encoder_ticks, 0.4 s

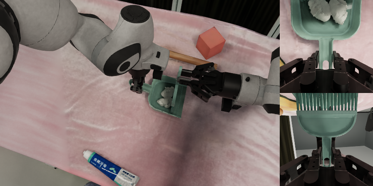R joints -12 40 14 -112 78 94 -13, 531 11 154, -13 99 -1, -99 -13 3, 19. L joints 25 25 -33 -132 23 151 12, 516 148 46, 0 -4 -100, -99 -12 1, 28. Camera 87 -14 840, 44 17 -88, 36 -93 0
1913,2504,2206,773,2933,3116,1896,19,2335,2328,1667,551,2309,3763,2187,28

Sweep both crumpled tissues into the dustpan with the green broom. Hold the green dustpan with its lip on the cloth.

1907,2455,2213,750,2953,3112,1901,0,2335,2327,1665,555,2307,3760,2189,0
